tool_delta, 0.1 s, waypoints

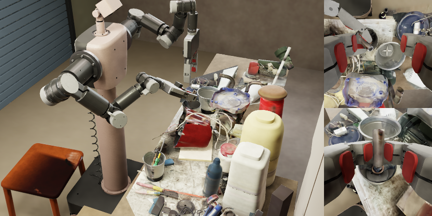R 175 1161 1818, 66 57 49, 59 0 -81, 24. L 162 1056 1869, 2 100 6, 40 -6 91, 100. Camera 1310, 0 56 83, 100 0 0

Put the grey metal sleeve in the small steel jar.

R484499509500498500501 L500500500501500500499
